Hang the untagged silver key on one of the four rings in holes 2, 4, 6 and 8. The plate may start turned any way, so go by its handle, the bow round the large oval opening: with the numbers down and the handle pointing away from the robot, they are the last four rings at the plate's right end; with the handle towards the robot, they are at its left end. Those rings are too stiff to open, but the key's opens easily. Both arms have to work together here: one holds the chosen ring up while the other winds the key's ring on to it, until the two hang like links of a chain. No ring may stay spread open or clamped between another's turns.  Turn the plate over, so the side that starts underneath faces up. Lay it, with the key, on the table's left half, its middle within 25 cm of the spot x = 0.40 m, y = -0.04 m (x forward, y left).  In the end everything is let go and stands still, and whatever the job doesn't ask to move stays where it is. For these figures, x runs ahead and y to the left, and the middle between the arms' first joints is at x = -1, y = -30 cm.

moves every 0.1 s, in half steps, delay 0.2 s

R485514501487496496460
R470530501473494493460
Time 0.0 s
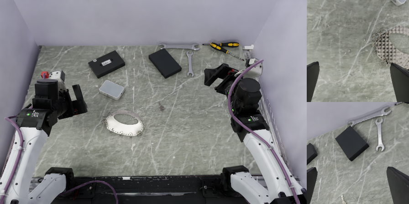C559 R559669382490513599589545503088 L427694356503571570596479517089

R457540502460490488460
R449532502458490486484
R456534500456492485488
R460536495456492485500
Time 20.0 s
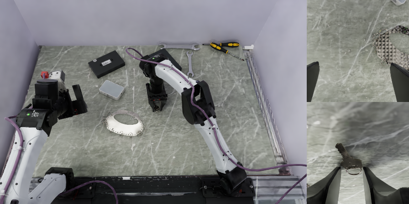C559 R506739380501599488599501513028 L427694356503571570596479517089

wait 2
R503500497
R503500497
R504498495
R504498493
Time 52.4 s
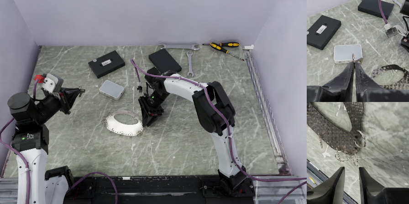C559 R492733358450582473573557537018 L436671362552510585585499447003

R503506499502508501500
R501510496502516501500
R504514495501520498500
R499508497502520501500
R489496509508516503500
R487490513509512503500
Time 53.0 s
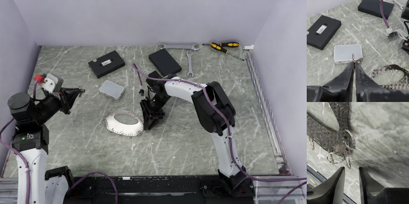C559 R494737355450582472576557532018 L436671362552510585585499447003

R489492509509510503500
R492494506508508501500
R495494503506506500500
R495494503506504500500
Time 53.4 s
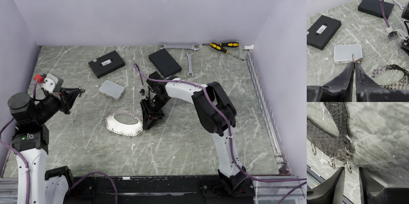C559 R493737356448582475576557529018 L436671362552510585585499447003

R497494503506504500500
R497494501506504500500
R497494501506504500500
R499494502506504500500
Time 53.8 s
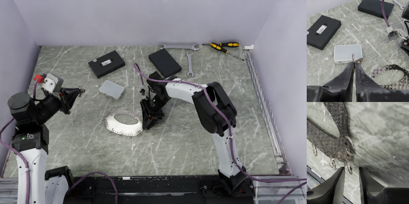C559 R492737357448582476576558529018 L436671362552510585585499447003

R499494504
R497494503
R497498501
hold
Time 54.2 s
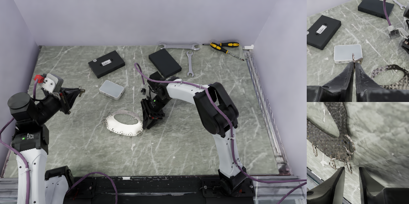C559 R493737357447582479577557529018 L436671362552510585585499447003

R499502496
R499500496
R499500496
R499500496
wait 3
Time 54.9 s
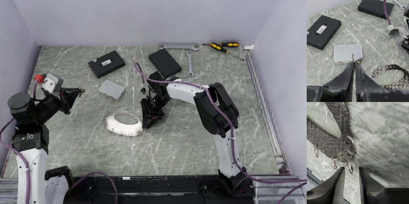C559 R492737357447582479577557529018 L436671362552510585585499447003

hold
R500498500498500499482
R500498500498500499482
R500498500498500499488
hold
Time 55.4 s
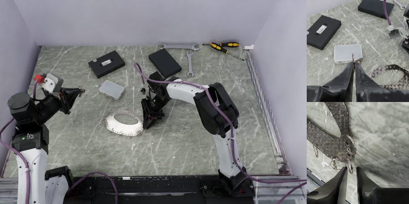C559 R492737357447582479577557529007 L436671362552510585585499447003

hold
hold
hold
hold
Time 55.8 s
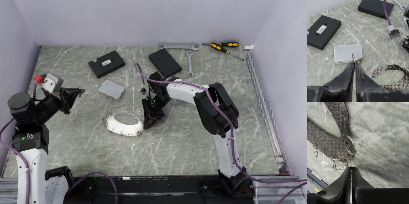C559 R493737357448582479577557529002 L436671362552510585585499447003

R497498503
R496498505
R496498505
R497500503
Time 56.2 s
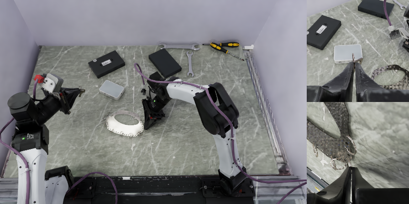C559 R493737356448583478578556528002 L436671362552510585585499447003

hold
hold
hold
hold
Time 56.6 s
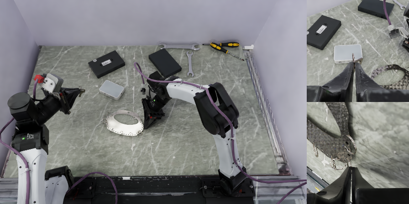C559 R493736357448583479577556528002 L436671362552510585585499447003

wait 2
R489476502501506498499 L503502497501502503498
R480450504501512498499 L506504496
R471426505499518496499 L512506489504502508498
R468408506500524494499 L518510485507502511498
R471396505500528494499 L527516477509502516498
R473394504499532491499 L534528474507504517498
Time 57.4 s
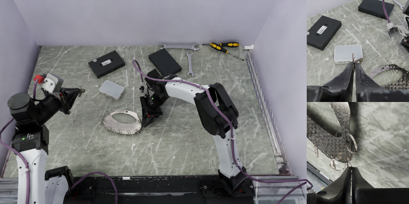C559 R489732358447583480579556525002 L436671361552509585585501448003

R478398503498534489499 L539544473504502520498
R478402501496536488499 L538554475501500523498
R481406500496538486499 L540560475501500528498
R483406501494542485499 L538566475502496530498
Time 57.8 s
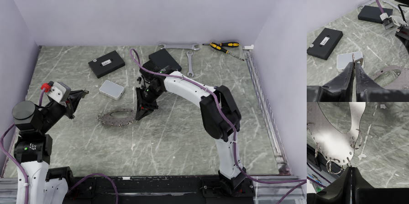C559 R484718359446583487582555515002 L443667356554504584583514446003

R485402501496546486499 L538566475506494534498
R488400504496548486499 L539566473509492537498
R492404504495552484499 L539564479510490539498
R496406505495556484499 L537566485513486542498
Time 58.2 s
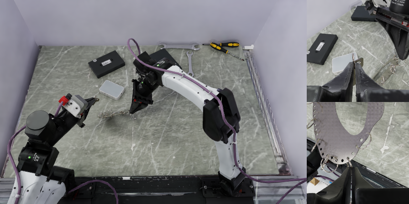C559 R478705360448585494585552500002 L453671350559504581577527442003

R503420505494558481499 L534564494513482542498
R509438505492560478499 L531556502518480542498
R517458506491560478499 L530544517520480536498
R521474511491560478499 L532534523521482532498
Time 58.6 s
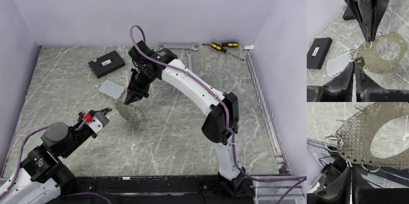C559 R475689361451587505585549481002 L463677344562509578568543441003

R529498514489556477499 L533526534520484523498
R533510515491550478499 L534516537518488516498
R535516516494544481499 L533510534516492510498
R528516511497532484499 L522504522511496504498
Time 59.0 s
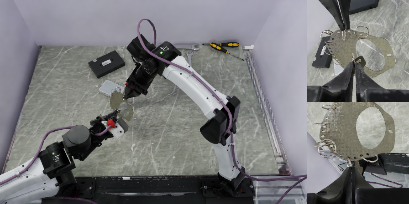C559 R477681361458590513580544459002 L470683347556514582562558447003

R526514511498524489499 L518500516510500501498
R527512509499518489499 L515498513509500499498
R527512507501514492499 L516502516506500500498
R529508508503514492499 L516508516
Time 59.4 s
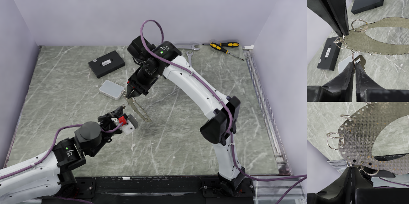C559 R479683363464592515576538448002 L474684351553513584561562451003

R525502508504512495499 L509506510
R521492511507510498499 L509498510
R521488513509508499499 L511494510505502497498
R523490512507508498499 L511498510
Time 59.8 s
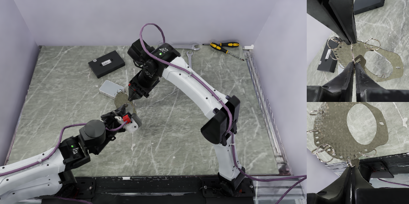C559 R481686362467594513576534444002 L476686353552514584561563452003

R523492514507508498499 L509498510
R521492513507508498499 L510492508503504497498
R520492511506506500499 L509492505503504497498
R518492510506506500499 L508490503503504497498
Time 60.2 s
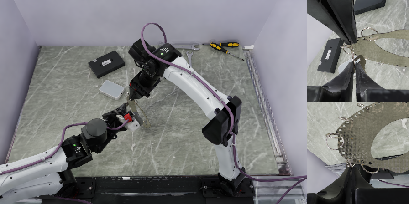C559 R482685362468594515575534444002 L477687355552514584561564452003

R516492510506506500499 L508488501504504495498
R516492510504506499499 L506486500506504496498
R515492511505506497499 L506488500505504497498
R514494509505506497499 L506490500
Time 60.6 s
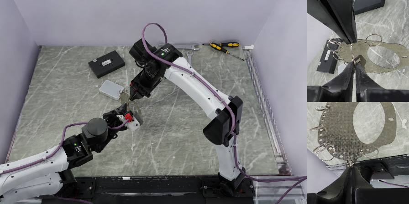C559 R482685362468593515575535444002 L477687355552514584560564452003

R510496508503504497499 L504494501
R507498504
R503500503
hold
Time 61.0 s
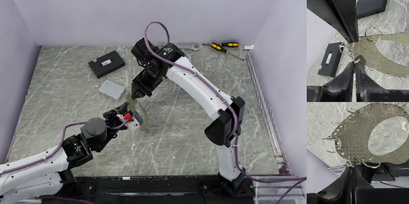C559 R484684363468593517574536443002 L478685355554511584561564452003

L500504500
hold
hold
hold
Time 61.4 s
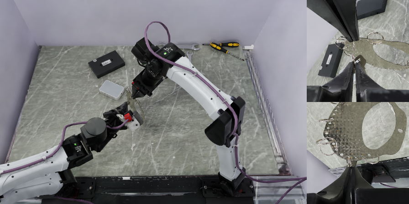C559 R484684363469593518574535443002 L478685355554511584560564452003

hold
R497498503
R497498503
hold
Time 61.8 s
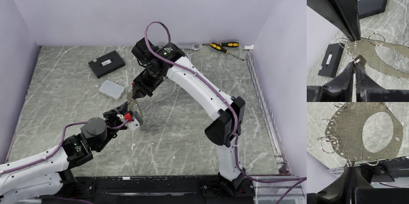C559 R485684363470594518574535443002 L478685355554511584560564452003

R497502501
R497504501
R497504501
R497504501
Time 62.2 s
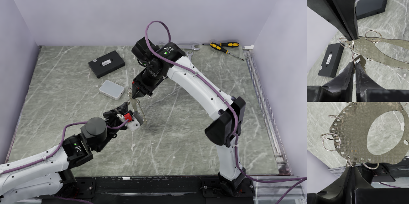C559 R484684363469593518574536443002 L478685355554511584560564452003

R498506499
R498506499
R498506499
R500506500
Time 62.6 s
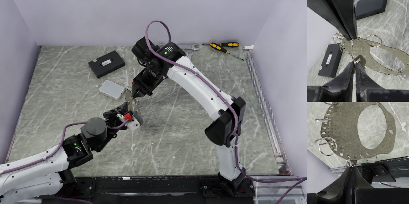C559 R484683363469593518574536443002 L478685355554511584560564452003

R500506500
R500506500
R500506500
R500506500
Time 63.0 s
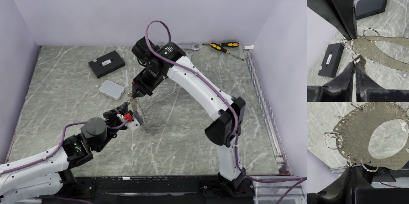C559 R484683363469593518574536443002 L478685355554511584560564452003

R500506500
R500504500
hold
hold
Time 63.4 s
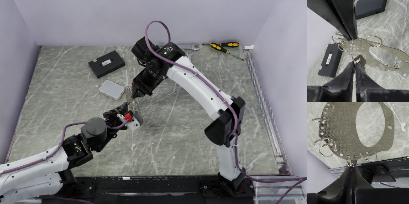C559 R484684363469593518574536443002 L478685355554512584560564452003

hold
hold
hold
hold
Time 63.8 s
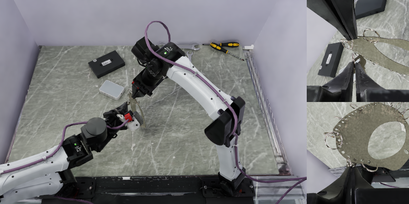C559 R484684363469593518574536443002 L478686355554512583560564452003

hold
hold
hold
hold
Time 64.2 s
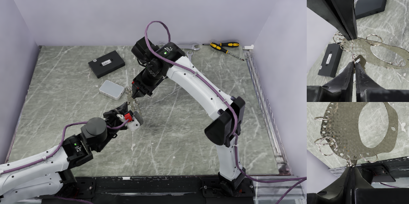C559 R484684363469593518574536443002 L478686355554512583560564452003

hold
hold
hold
hold
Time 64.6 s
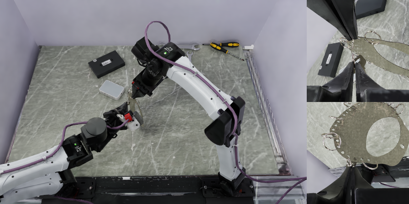C559 R484684363469593518574535443002 L478685355554512583560564452003

hold
hold
hold
hold
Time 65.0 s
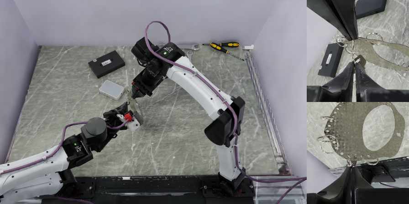C559 R484684363469593518574535443002 L478685355554512583560564452003

hold
hold
hold
hold
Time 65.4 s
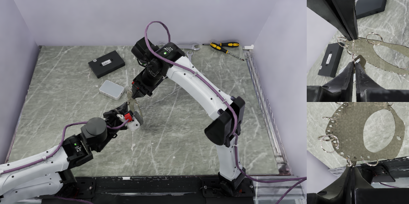C559 R484684363469593518574535443001 L478685355554512583560564452003

hold
hold
hold
hold
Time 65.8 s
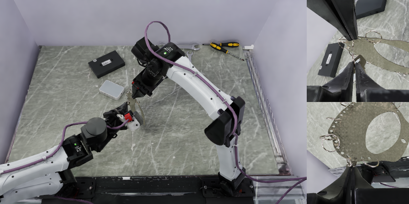C559 R484684363469593518574535443001 L478685355554512583560564452003

hold
hold
hold
hold
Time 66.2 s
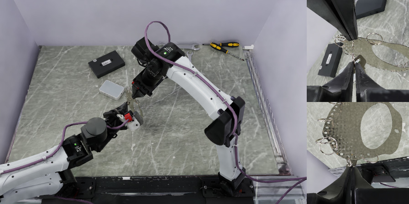C559 R484684363469593518574535443001 L478685355554512583560564452003

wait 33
L497502501497502501498
L497504503497504503498
L496506505496508505498
L496506505494510506498
L499508504494512506498
L500506500494514506498
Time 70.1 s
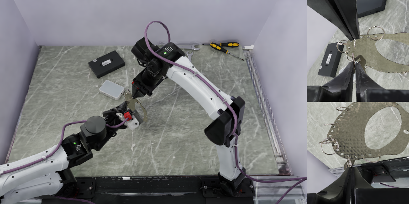C559 R484684363469593518574535443001 L477686357554513583559564451003

L503506497496512505498
L502504494498508506498
L504502495499506502498
L501498496
